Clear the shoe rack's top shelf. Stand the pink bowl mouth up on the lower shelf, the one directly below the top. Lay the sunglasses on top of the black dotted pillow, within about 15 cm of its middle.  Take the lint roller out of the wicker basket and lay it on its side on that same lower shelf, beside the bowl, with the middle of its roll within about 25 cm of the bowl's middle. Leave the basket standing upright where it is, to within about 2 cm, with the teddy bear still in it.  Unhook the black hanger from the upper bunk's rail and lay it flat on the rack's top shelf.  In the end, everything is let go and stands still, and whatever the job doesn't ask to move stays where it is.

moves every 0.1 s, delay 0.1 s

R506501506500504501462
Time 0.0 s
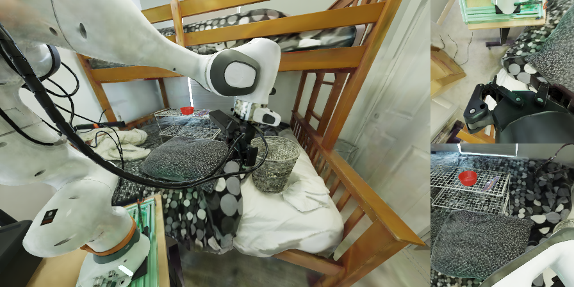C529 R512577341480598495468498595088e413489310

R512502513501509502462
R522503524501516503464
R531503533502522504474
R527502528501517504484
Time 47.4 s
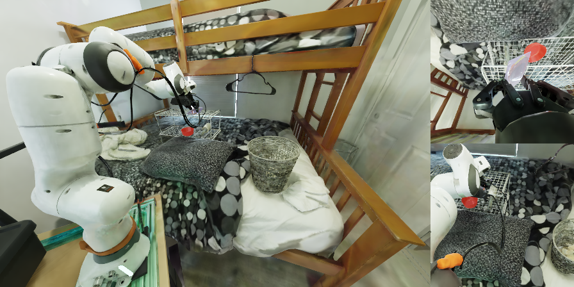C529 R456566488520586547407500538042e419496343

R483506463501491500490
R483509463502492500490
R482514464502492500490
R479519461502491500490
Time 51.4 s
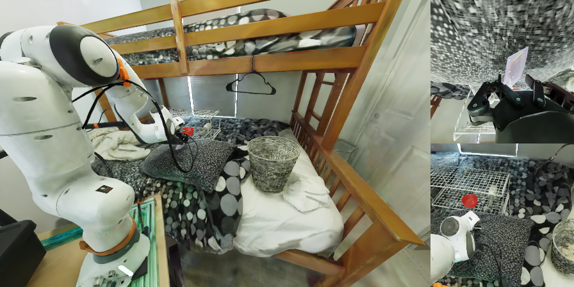C529 R432612457508585553401500516069e416493336

hold
hold
hold
hold
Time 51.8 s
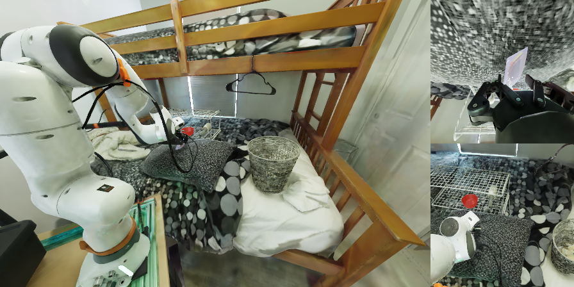C529 R432612457508585553401500516069e417493336

hold
hold
hold
hold
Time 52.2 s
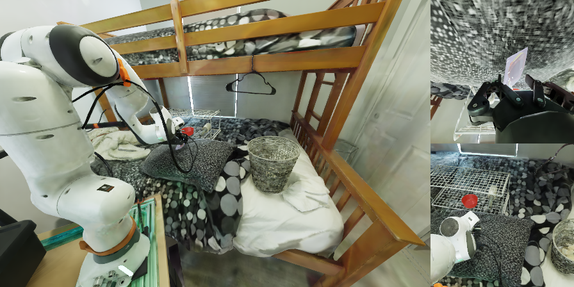C529 R432612457509585553401500516069e416493335

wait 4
R500487497
R499473494
R502455490
R503443485498500500500
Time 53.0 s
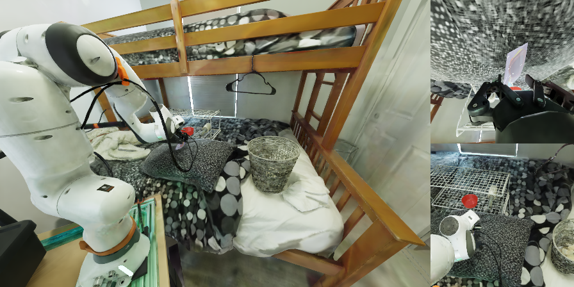C529 R433607458509584554402499518069e415492331

R512435483498502500482
R521433483497504500482
R534437484497506501485
R546442487497509501495
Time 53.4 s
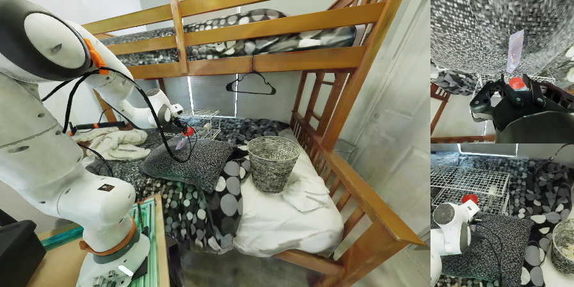C529 R440585455513585552403499524050e413489318

R554446490496510501500
R556449493496511501500
R555449495496511502500
R554450497496511502500
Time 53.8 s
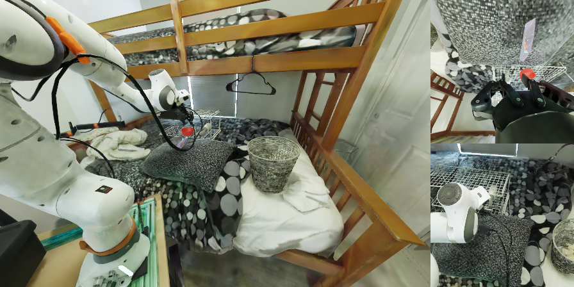C529 R458568452519586548407500536050e412489312

R552449498498512501500
R550448499500514500500
R548446499503515497500
R547445499505517494500
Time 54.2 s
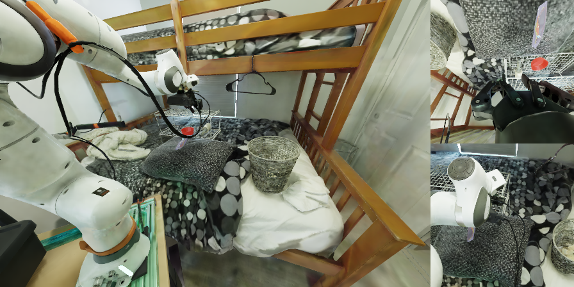C529 R474550451527584547413500550050e412489311

R539449499508517491500
R531453498510517489500
R519461498512515487500
R512466498514514485500
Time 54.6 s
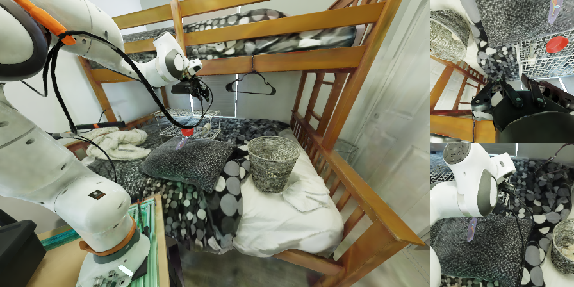C529 R486534451546574549424504565050e410489310

R508471498515513485500
R505476496516512485500
R504478494516512485500
R504478492516512484500
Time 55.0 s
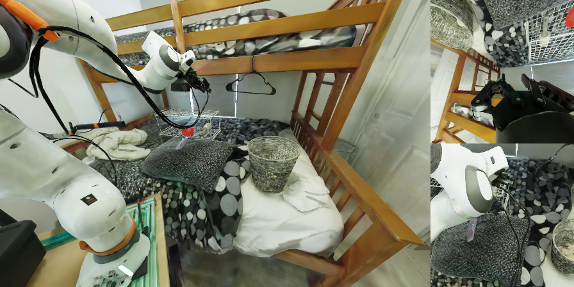C529 R489523451565555553435504576050e404489309

R504478492515512484500e463504505
R504478492515512484500e462505509
R504482493513511487500
R503486494511509489500
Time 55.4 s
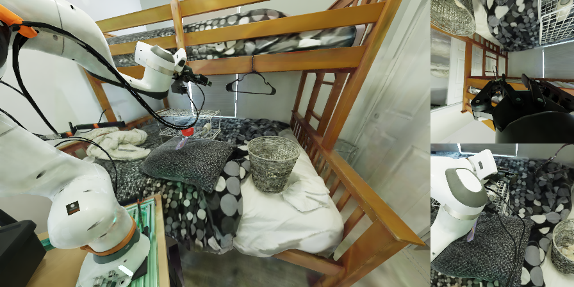C529 R491515450578536551445501583050e398489310

R501494495507506493500
R501499497503503496500
R500504498
R500506498
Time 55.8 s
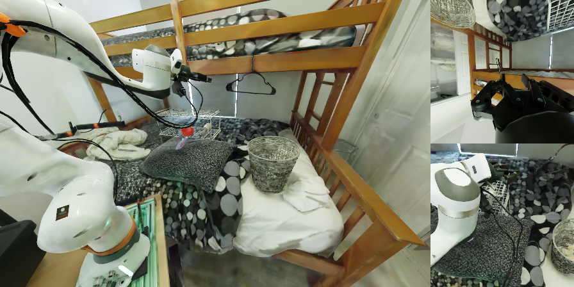C529 R491512449582528550448498586050e394490311

R500507499
R499507499
R499506499
R499505498
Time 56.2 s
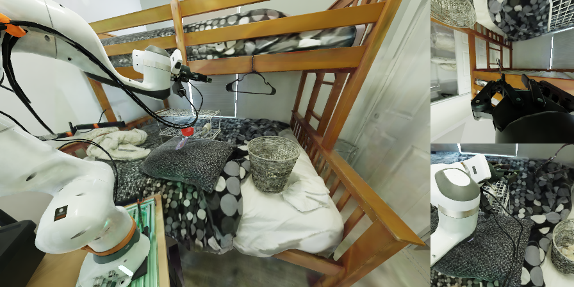C529 R491513449582528549449499586050e393490312

R499503498
R499501499
hold
hold
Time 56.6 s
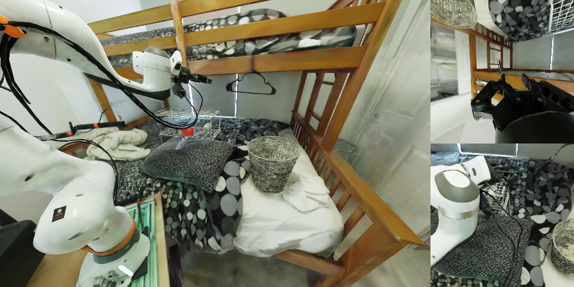C529 R491513449582528549449500586050e392490312

hold
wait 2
R512504500496502499500
R524508501493503497500
R537512503489504495500
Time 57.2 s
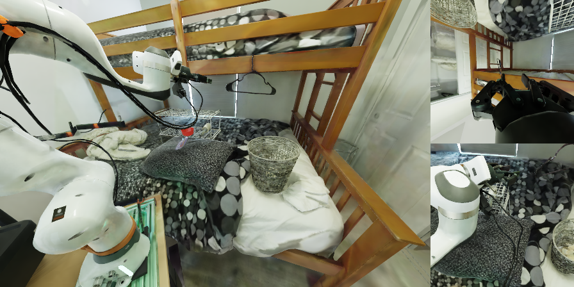C529 R494514447583528547450502587050e393490314

R546514507486505494500
R542510511488503494500
R540507516490502495500
R538506518491501496500
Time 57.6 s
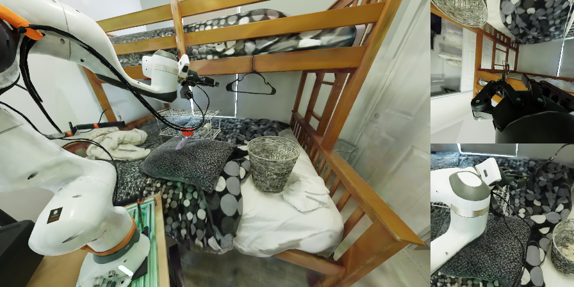C529 R504519447586529541454511588050e398490317

R529502517493501497500
R526502518495500497500
R524501518496500497500
R524502517496500497500
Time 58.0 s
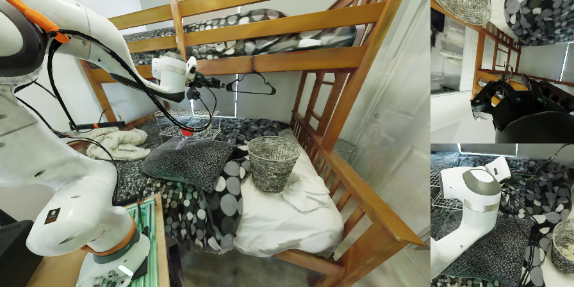C529 R511521449587530540455515588050e404489320

R519501515497500498500
R518501515
R516500514
R515499513
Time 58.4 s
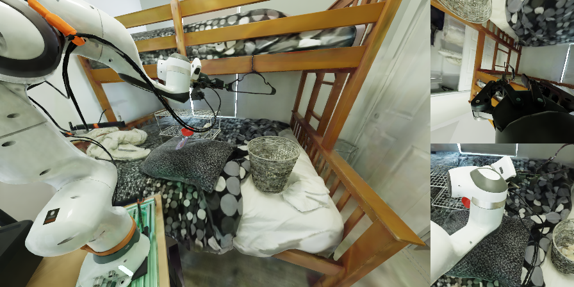C529 R515522451587530539455516588050e409490322

R515500513
R515500512
R515501512
R514500512
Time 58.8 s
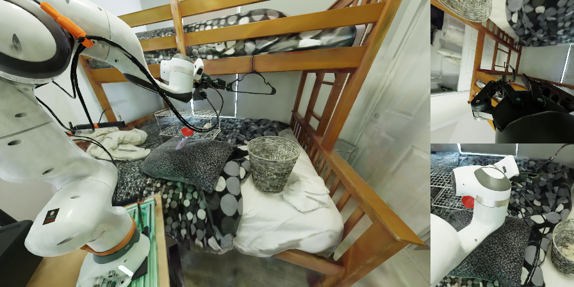C529 R518522452587530540454517587050e411490324

R511500511
R509499510
R507498508
R506498507
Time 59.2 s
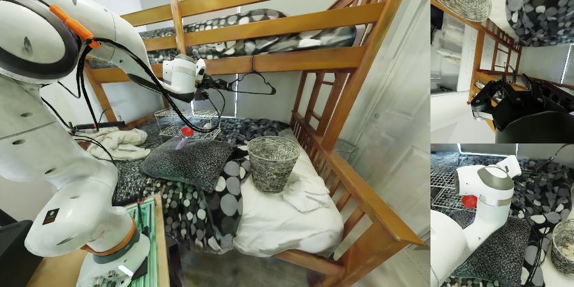C529 R519523453587530540454517587050e413490324

R506498507499501498460
R506498507499501498460
R505499507499501499460
R504500506500500500463
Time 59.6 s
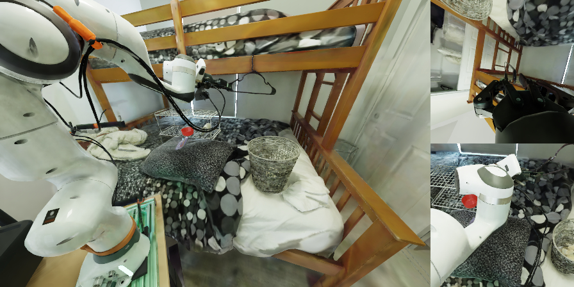C529 R520522454588529539455518588028e414490325

R502501504500500500472
R500500502500500500482
R499500500500500500491
R497500500500500500494
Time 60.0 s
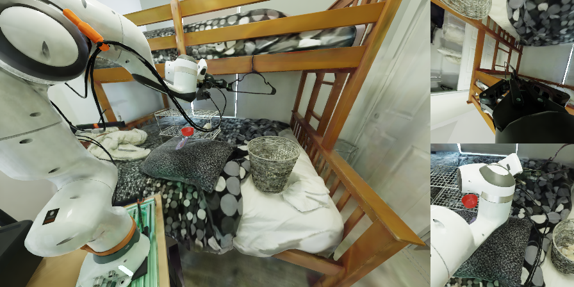C529 R521522455588529539455518588006e416490326

R497500500500500500494
R497500499500500500494
R498500499
hold
R500500498
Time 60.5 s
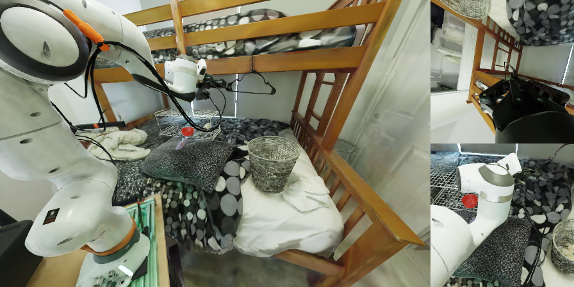C529 R520522455588529539455518588006e415490326

R500500498
R500500498
R500500498
R500500498
R500500498
R500500498
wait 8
R495493497498501503494
R491486496497501505494
R487477495495501508494
R485471496493502510494
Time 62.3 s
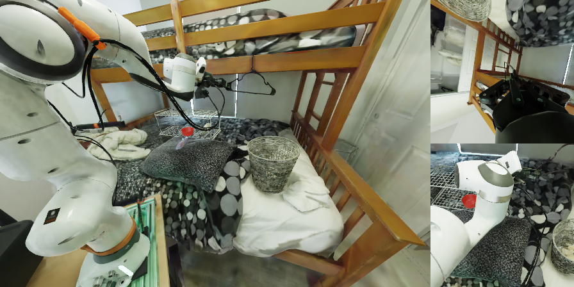C529 R518519454586535537456516588006e413490324

R484466497492502511494
R484464499491502513494
R487466501491502512494
R491469504491501512494
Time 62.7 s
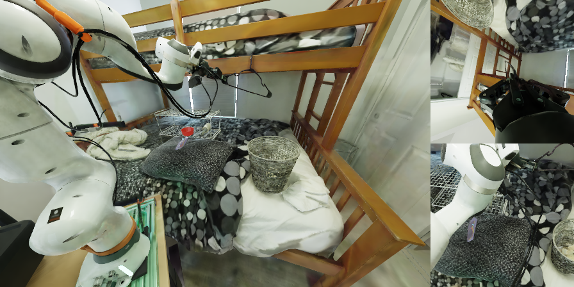C529 R512507452583547531457517589006e411490324

R494474507492501511494
R497478509493501512494
R498481510494500512494
R499482511494500512494
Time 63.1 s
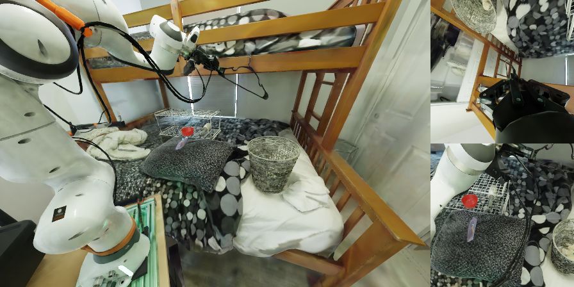C529 R509500451579554527457518589006e413490325

R500483511495500511494
R501483511495500510494
R502484511495500510494
R502484510496499510494
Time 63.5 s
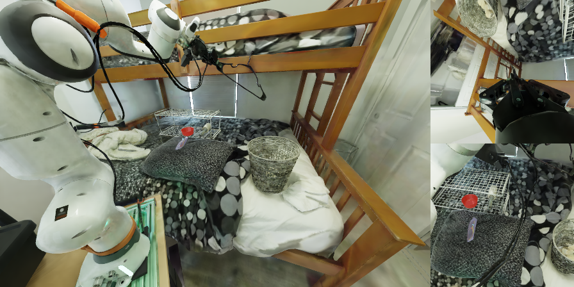C529 R507495452576561523458519589006e417491329

R503481509497499509494
R504478508498499508494
R505476507498498506494
R506475506499498505494
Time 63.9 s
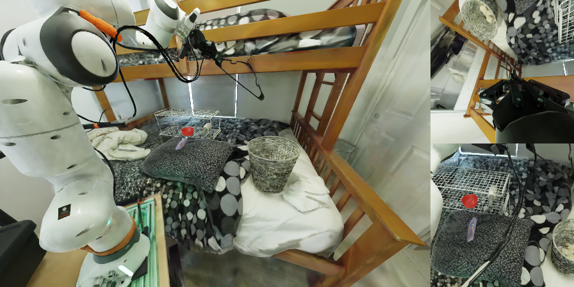C529 R506488453573565522457518589006e421493333

R508483505499498503494
R509491507499498502494
R511499507498498502494
R511503508498498502494
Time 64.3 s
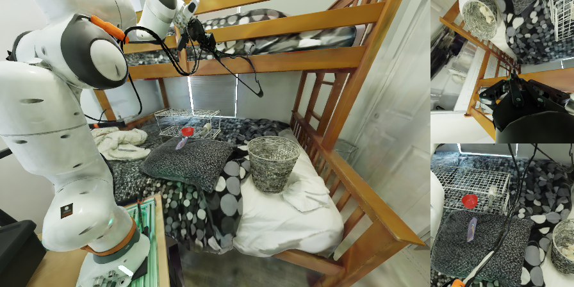C529 R506483452572566522457517589006e424494336

R510503507498498501494
R510503506498498501494
R508502505
R506500503
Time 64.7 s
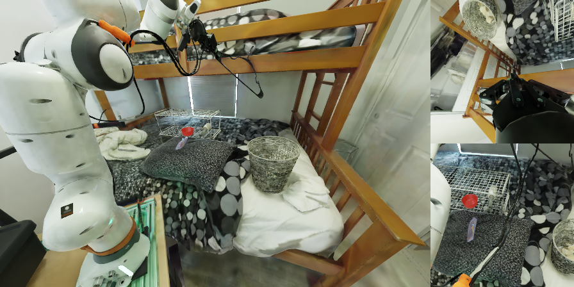C529 R507484454571567522456518588006e426495338

R504499501
R501498500
R499498499
R498499498
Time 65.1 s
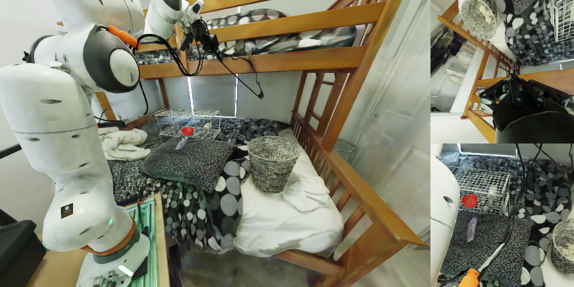C529 R508484454570567523455517588006e427496339

R499500498
R500501498
R500501498
R500501498
R500501498
R500501498
R500501498
R500501498
R500501498
R500501498
R500500498
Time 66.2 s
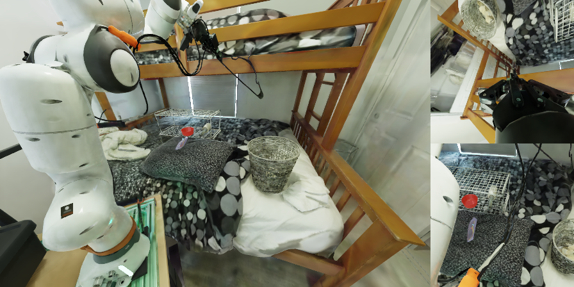C529 R508484454570568522455518588006e427496339

hold
hold
hold
hold
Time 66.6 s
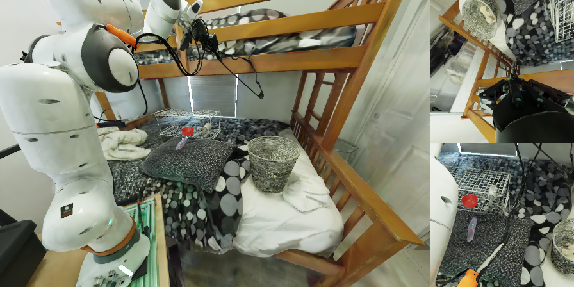C529 R508484454571567522455518588006e427496338

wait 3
R500492501
R500484501
R498483495
R494485490
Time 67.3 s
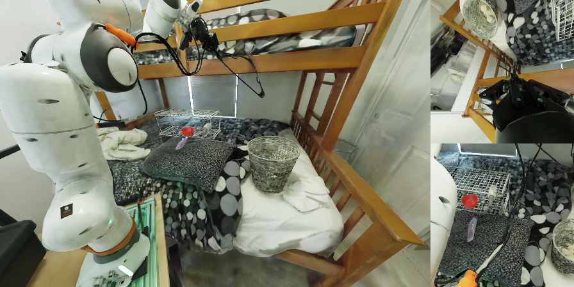C529 R508481452572566522456518588006e426495338

R491492486
R490496481
R488500476498499502494
R488502474
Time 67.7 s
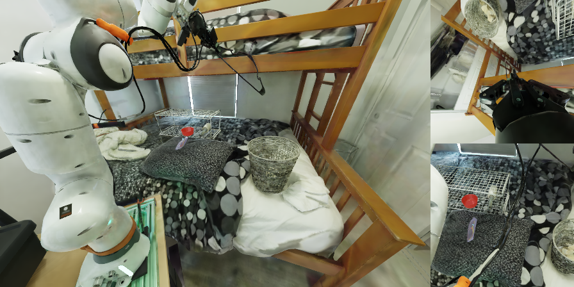C529 R506479449571566522457517589006e423494335

R485503467
R483503460499498501494
R485503464
R486507466504497506494
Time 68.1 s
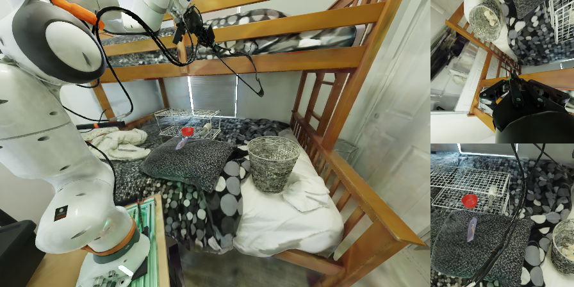C529 R503479440571567522456517588006e415491327

R485513470509495512494
R487517473513493516494
R489517475516492518494
R488517479517492518494
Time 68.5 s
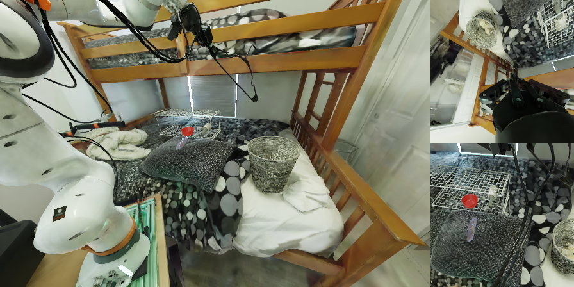C529 R500483431559574533452500588006e405489318

R485517483517491518494
R482517486517490518494
R480517489517490519494
R479517490518489519494
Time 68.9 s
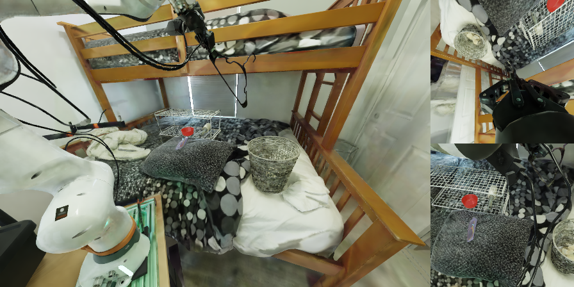C529 R498489423539577550451472582006e399489309

R479516492518489519494
R479517499518490519494
R478518507518490519494
R476521521517490520494
